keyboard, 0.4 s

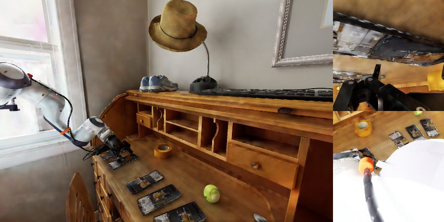R -237 440 776, 73 62 -27, 34 0 94, 84. Camera 638, 0 19 98, 100 0 0

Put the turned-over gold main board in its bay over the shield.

> r18 i2 j5
